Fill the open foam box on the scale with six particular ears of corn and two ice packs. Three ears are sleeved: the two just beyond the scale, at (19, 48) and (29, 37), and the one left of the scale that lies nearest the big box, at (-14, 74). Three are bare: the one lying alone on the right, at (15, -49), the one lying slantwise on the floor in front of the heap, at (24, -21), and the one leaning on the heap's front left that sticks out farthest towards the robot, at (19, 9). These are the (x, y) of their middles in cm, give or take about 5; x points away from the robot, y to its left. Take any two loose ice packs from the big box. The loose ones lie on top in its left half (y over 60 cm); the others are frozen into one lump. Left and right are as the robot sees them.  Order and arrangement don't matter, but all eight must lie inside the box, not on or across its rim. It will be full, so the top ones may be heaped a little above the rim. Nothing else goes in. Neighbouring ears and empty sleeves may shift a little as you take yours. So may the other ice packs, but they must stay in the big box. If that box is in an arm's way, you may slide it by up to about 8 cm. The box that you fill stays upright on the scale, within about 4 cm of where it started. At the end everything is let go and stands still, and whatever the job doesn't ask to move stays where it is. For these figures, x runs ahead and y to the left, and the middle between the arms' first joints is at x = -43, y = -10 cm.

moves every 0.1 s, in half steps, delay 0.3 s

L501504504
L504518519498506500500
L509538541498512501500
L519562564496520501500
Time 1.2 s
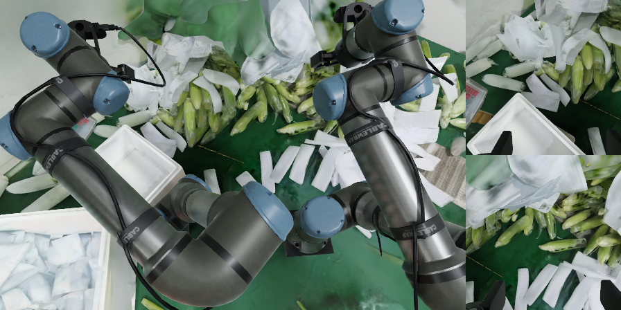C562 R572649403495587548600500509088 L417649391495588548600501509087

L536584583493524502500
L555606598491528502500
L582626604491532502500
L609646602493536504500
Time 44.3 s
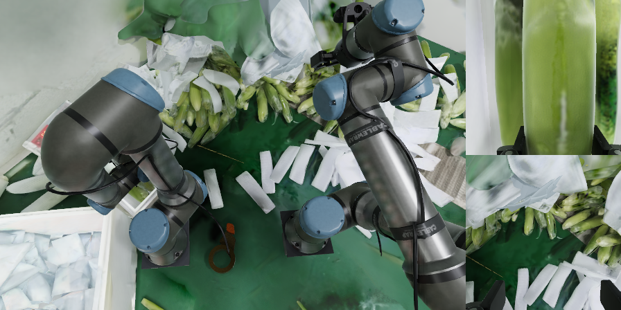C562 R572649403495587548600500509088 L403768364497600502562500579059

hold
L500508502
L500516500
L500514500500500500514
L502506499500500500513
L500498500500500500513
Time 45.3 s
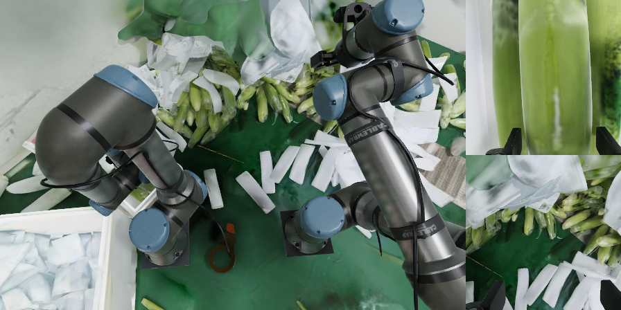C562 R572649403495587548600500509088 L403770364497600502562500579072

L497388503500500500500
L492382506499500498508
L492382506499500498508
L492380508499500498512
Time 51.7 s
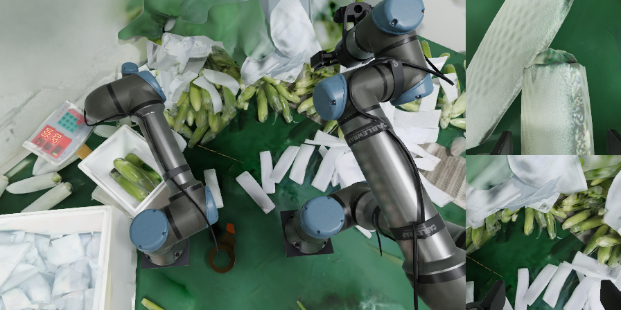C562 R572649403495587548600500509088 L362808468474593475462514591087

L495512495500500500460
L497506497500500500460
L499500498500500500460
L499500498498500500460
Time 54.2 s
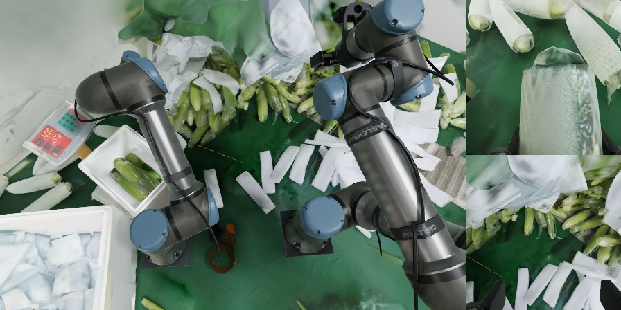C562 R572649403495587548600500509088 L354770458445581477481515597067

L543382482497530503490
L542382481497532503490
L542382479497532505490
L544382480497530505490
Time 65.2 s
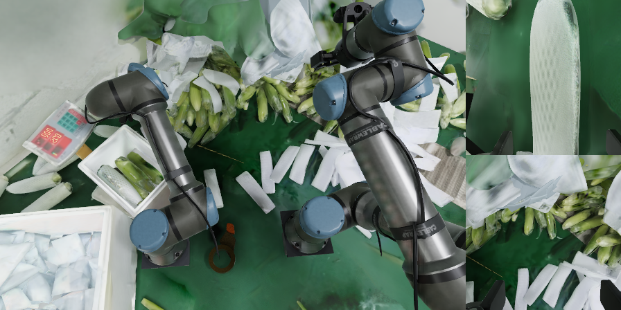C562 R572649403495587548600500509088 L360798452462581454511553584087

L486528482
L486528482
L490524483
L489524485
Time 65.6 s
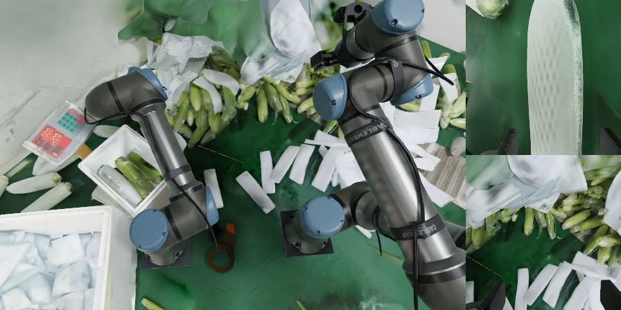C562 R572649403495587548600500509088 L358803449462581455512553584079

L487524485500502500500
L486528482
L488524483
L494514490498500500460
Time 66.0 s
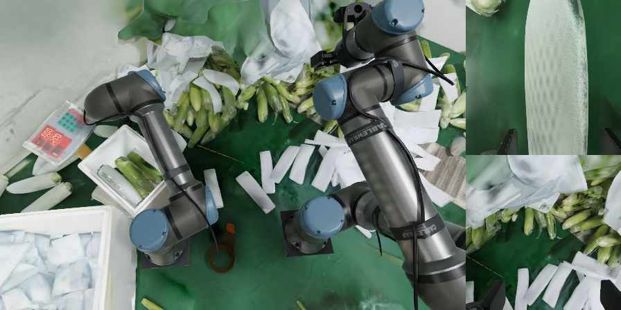C562 R572649403495587548600500509088 L356807447462581455512553584079

L497504495498500500460
L499500498500500500460
L500500498500500500460
L500500500500500498460
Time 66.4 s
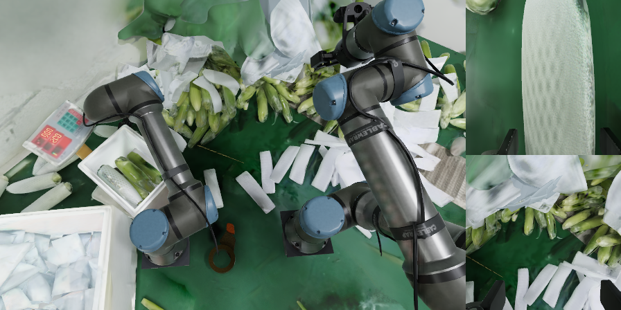C562 R572649403495587548600500509088 L354810445461580455513553584070

L500500500500500498460
hold
hold
hold
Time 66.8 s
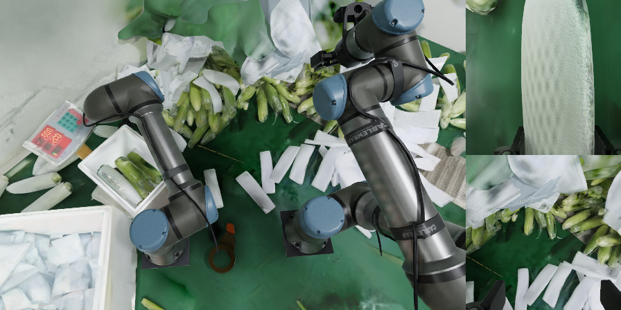C562 R572649403495587548600500509088 L354810445462580455513553584062

hold
L514468512
L526438527
L543400533501492504490
L548386532504486509490
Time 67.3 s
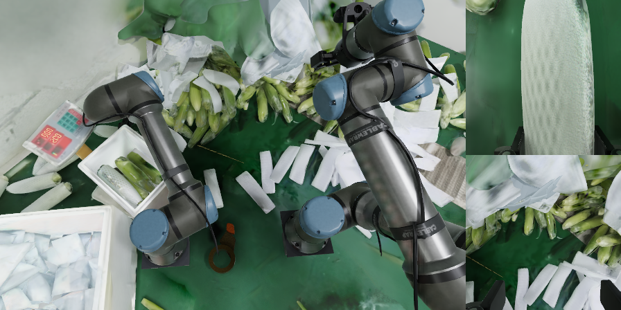C562 R572649403495587548600500509088 L354810445462581455513553584062

L555376517505476514490
L559378510506472516490
L561380502506466518490
L561380502506468520490
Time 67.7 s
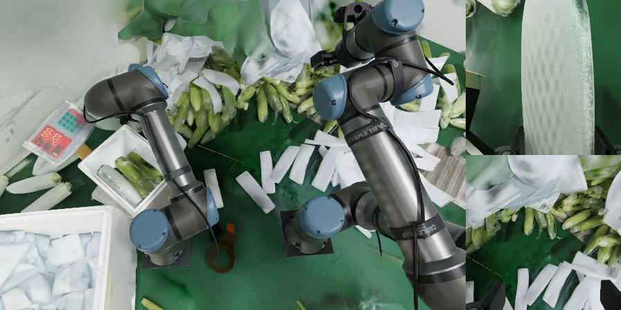C562 R572649403495587548600500509088 L362794449462580453507553585062

L561378502506468520490
L563378503504468519490
L561378502504466519490
L561380502502466519490
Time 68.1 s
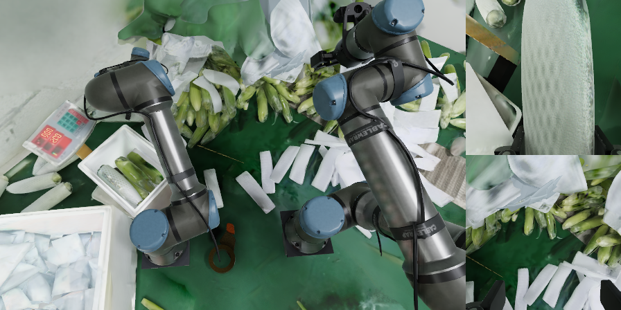C562 R572649403495587548600500509088 L373773450463577448484550585062

L561380502500468518490
L561380502500468518490
L553396502498474516490
L543414500499478514490
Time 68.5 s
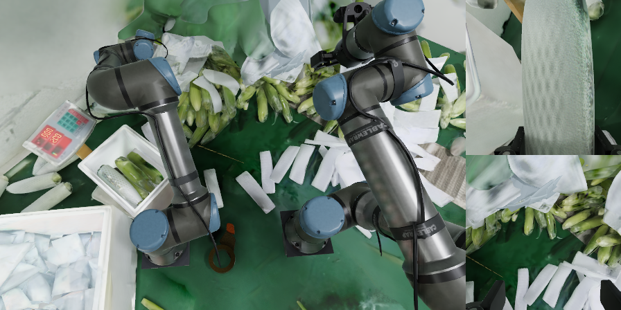C562 R572649403495587548600500509088 L383755450465574442463546581062

L524452502500488508490
L510480500501494504490
hold
L500496500
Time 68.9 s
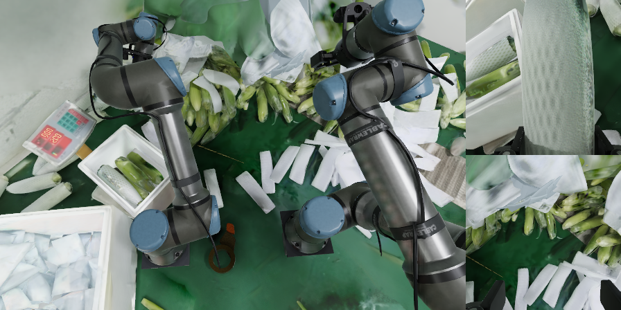C562 R572649403495587548600500509088 L393736450468570436446542572062

L500496500
L500496500
hold
hold
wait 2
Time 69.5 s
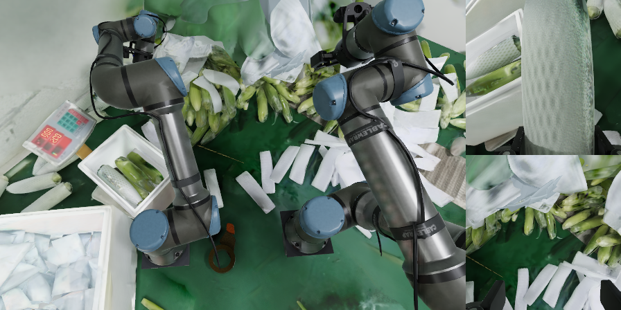C562 R572649403495587548600500509088 L394734450469569435443541571062

hold
L497498495500498500490
L490496481505486503490
L479494460513470507490
L467494439520454511490
L461492421525440514490
L461490404527428517490
L467492389529418517490
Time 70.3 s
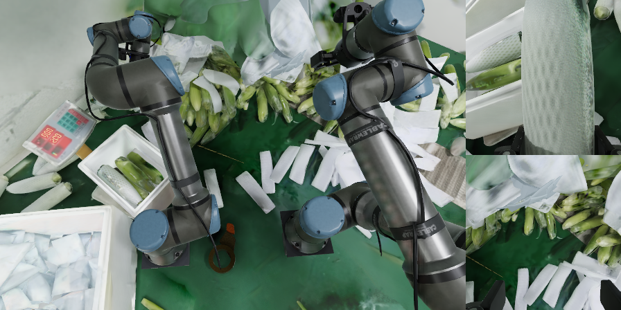C562 R572649403495587548600500509088 L392733446474572435434536566062

L475494381529412517490
L486498377528406519490
L496502378526402519490
L510508381523402516490
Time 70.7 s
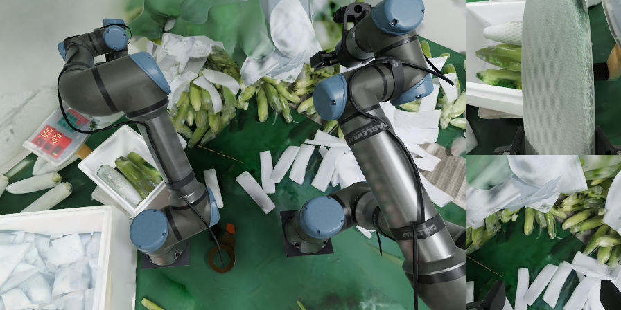C562 R572649403495587548600500509088 L386731428495581441408519534062

L519510387521406513490
L528512400518412511490
L533514413517418508490
L534516428515428506490
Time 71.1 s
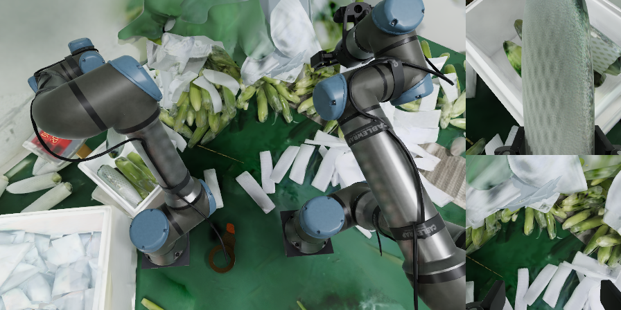C562 R572649403495587548600500509088 L386732406516590459403507476062

L532516444512440503490
L524512459508454502490
L516508477506472501490
L506504491502488500490
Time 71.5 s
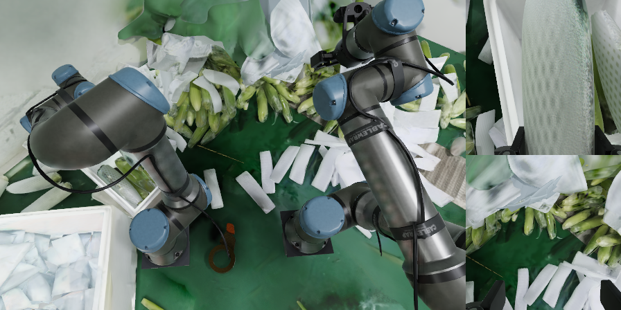C562 R572649403495587548600500509088 L392734390527594480426507433062

hold
hold
hold
hold
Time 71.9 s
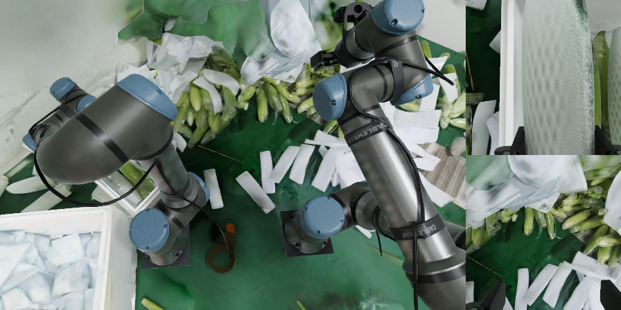C562 R572649403495587548600500509088 L394735386529595487438508422062

L495530503
L490592508
L493646504
L500636500
L503574497
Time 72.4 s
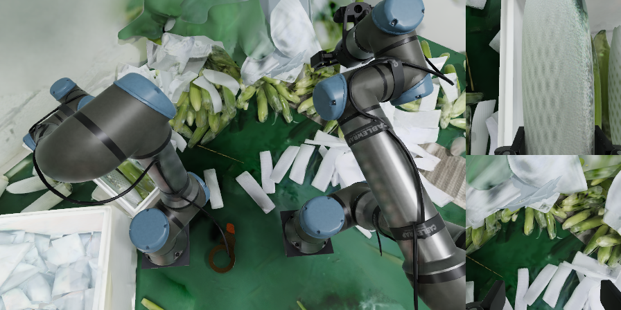C562 R572649403495587548600500509088 L394738387529595487438508422062

L502520499
hold
hold
hold
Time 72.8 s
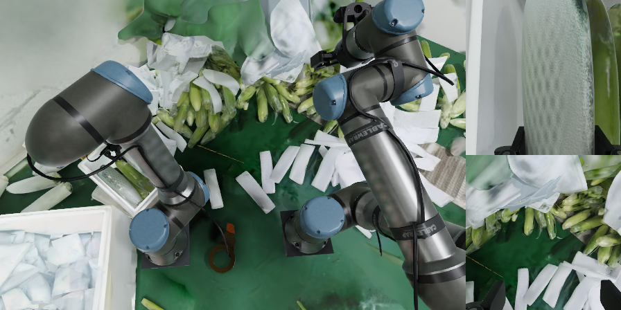C562 R572649403495587548600500509088 L393758387529595487438508422062

L500508500
L500516500
L500516500500500500514
L500506498500500500513
L500500498500500500513
L500500498500500500509
L491466502
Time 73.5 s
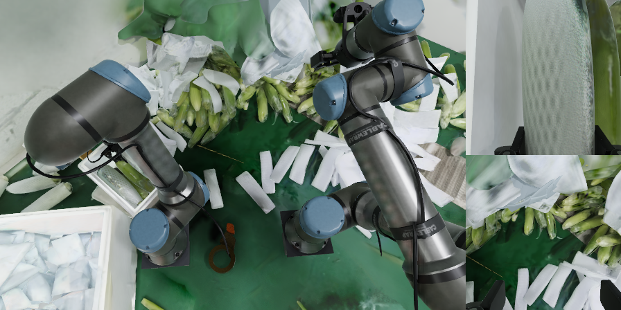C562 R572649403495587548600500509088 L393760387529595487438508422062

L482430506
L479394503503500505500
L487386495505500512500
L497380485508502516509
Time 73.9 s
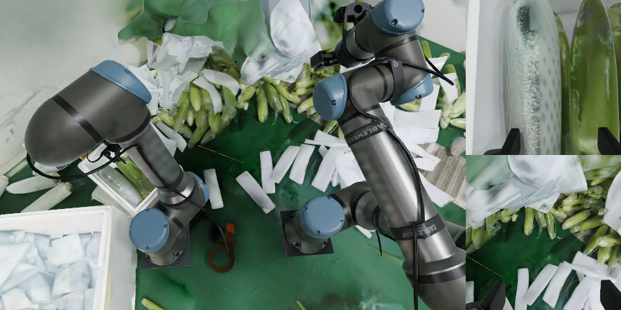C562 R572649403495587548600500509088 L393757387530595487438508422075

L503380480508502518509
L505392481508502516512
L505406481506500516500
L503446488504500509500
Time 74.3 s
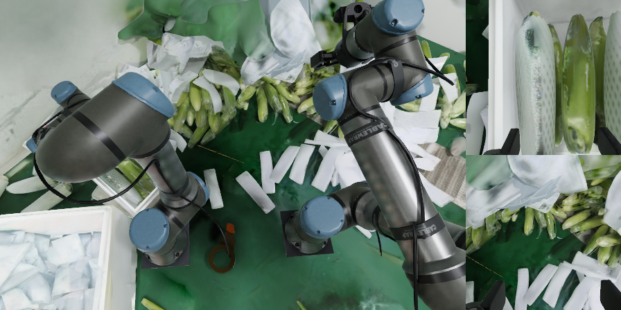C562 R572649403495587548600500509088 L391739387524596489438507422075

L499476496
hold
hold
hold
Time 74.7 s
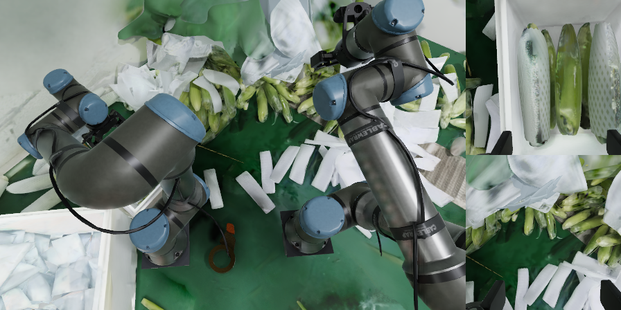C562 R572649403495587548600500509088 L392721383515599494437504423087

hold
L476500496496494499500
L412496483490476500500
L322494453480452499500
L247498412471432499500
L214508365464420497500
L312510399476446498500
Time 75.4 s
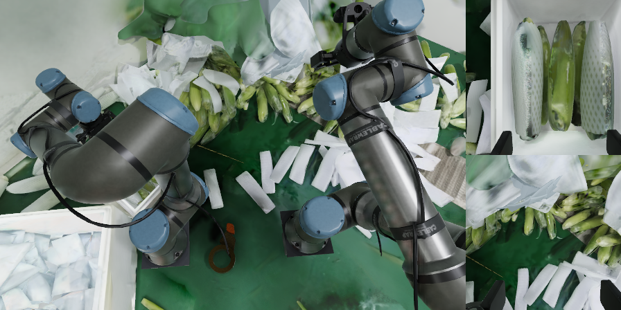C562 R572649403495587548600500509088 L387721383515598492440503420087

L324516375476448496500
L332524353477448494500
L350520369481454495500
L401520392484466496500
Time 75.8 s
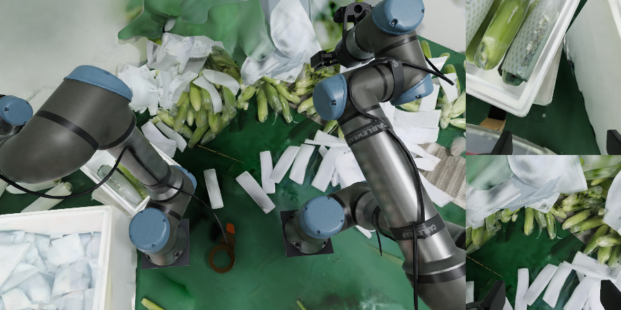C562 R572649403495587548600500509088 L341722364522596481479486403087

L438514425490478498500
L446510435490482500500
L490504483
hold
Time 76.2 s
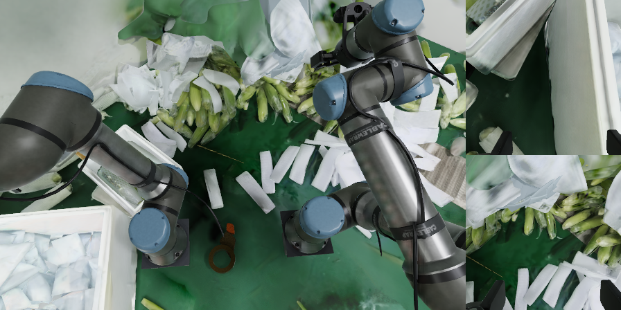C562 R572649403495587548600500509088 L319725344530593478502476403087

hold
hold
hold
L491504502498498500500
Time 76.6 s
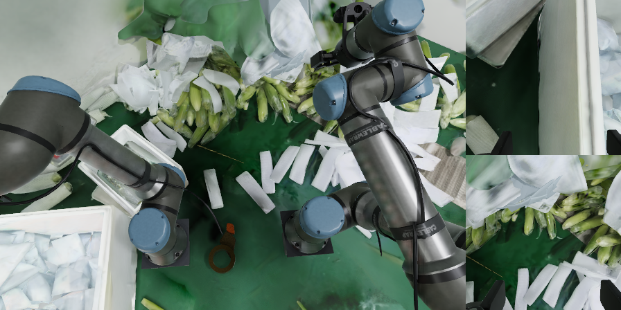C562 R572649403495587548600500509088 L312726336532592476510472405087

L468522507494492501500
L433550515489486503500
L402582524482480508500
L383610534477476511500
L375636540472470512500
L378658545472468514500
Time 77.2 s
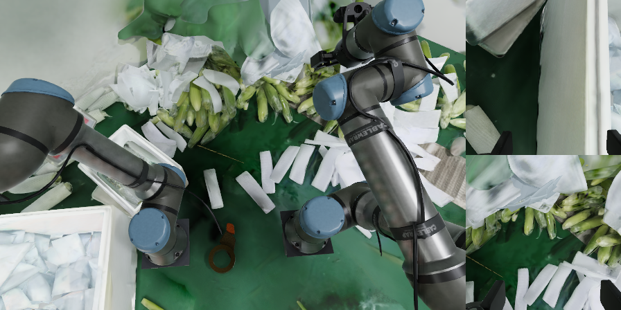C562 R572649403495587548600500509088 L307730337532591475514469406087

L390674546472470516500
L409680546471472518500
L429674540473474516500
L448656535478478515500
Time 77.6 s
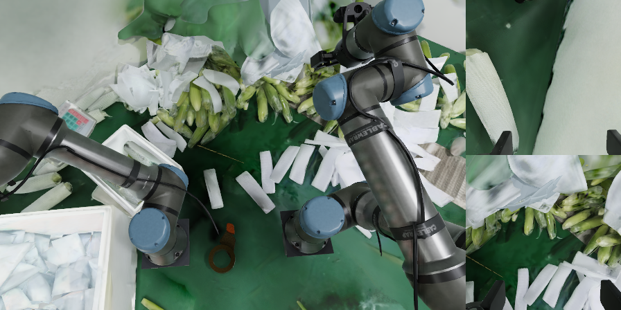C562 R572649403495587548600500509088 L283756345530588464535455418087

L467626525485484513500
L482582516490490508500
L492538506495494503500
L498510501
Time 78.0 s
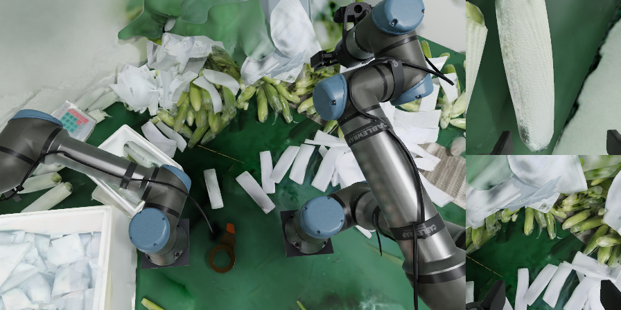C562 R572649403495587548600500509088 L270786352527585455552448432087

hold
hold
hold
L507512496
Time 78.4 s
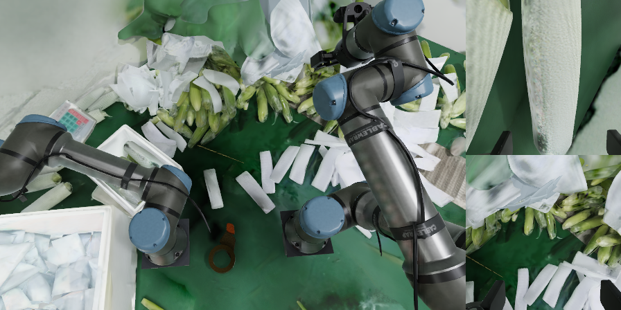C562 R572649403495587548600500509088 L268793353527584453556447436087

L513520491
L518528486
L514524485
L514522485
L512516486
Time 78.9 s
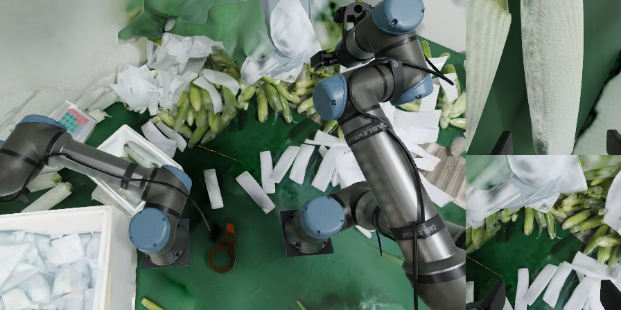C562 R572649403495587548600500509088 L270796352527584453555447436087

L510518486
L508520485
L508524483
L511528482
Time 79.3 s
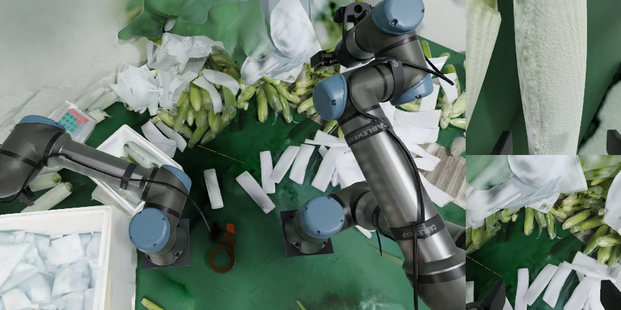C562 R572649403495587548600500509088 L273800350527584453555447436087

L510524486
L507520487
L507520489
L507520487
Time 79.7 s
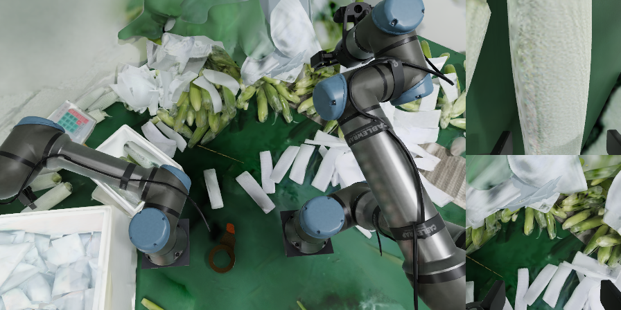C562 R572649403495587548600500509088 L274804348527584453556447436087

L507520487
L507518487
L507520487
L506514491500500500460
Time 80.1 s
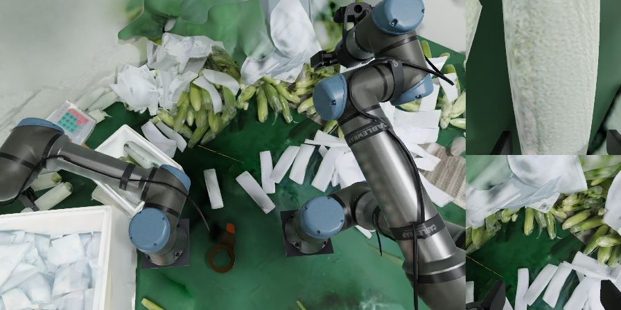C562 R572649403495587548600500509088 L275807346527584453556447436087

L503506495500500500460
L500502498500500500460
L500500498500500500460
L500500498500500500460
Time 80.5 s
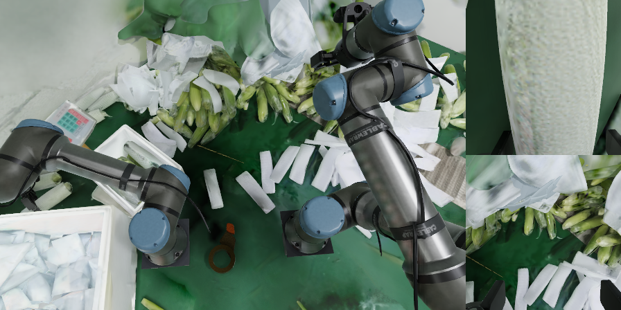C562 R572649403495587548600500509088 L276810344527584453556447436086

L500500498500500500460
L500500498500500500460
hold
hold
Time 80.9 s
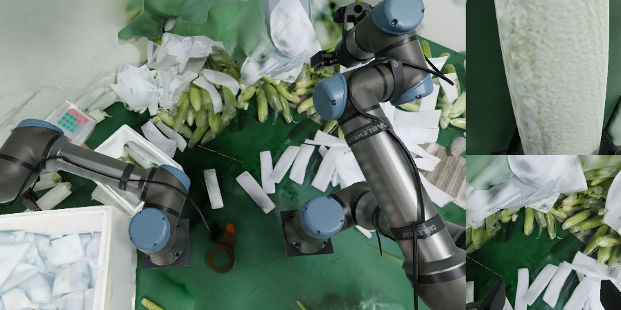C562 R572649403495587548600500509088 L276810344527584453556447436066

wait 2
L490464506
L483428512502502499490
L473388510509508498490
L472374504513514497490
L476368488517516496490
L479370483518518494490
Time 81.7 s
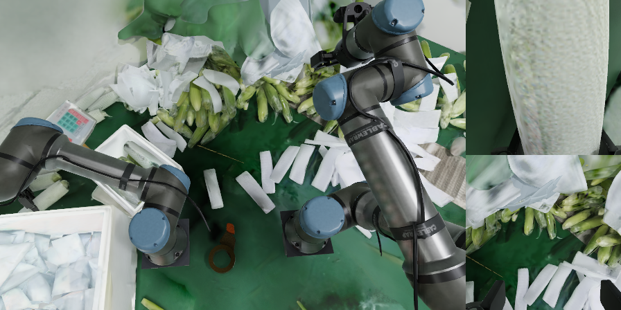C562 R572649403495587548600500509088 L275803345527584454555447435066

L487370478520520493490
L492368482520522493490
L523376483517526498490
L548384489516530504490
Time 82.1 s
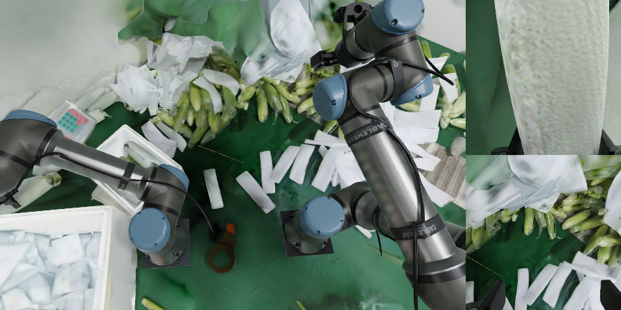C562 R572649403495587548600500509088 L271783344526588459547452426066

L576396492512534509490
L583402497512534511490
L591408497511536513490
L593408500512536511490
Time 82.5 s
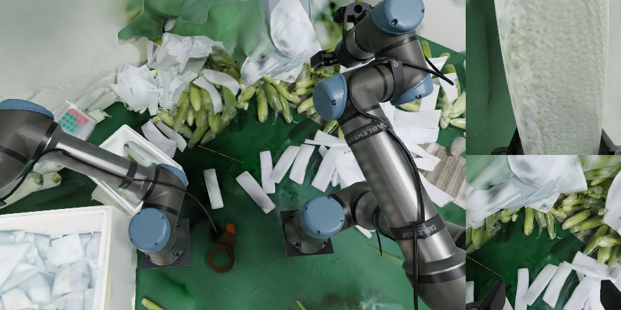C562 R572649403495587548600500509088 L275759341520592466531461413066

L593406498514536512490
L593406500514536510490
L591408499514536510490
L591408497513536507490
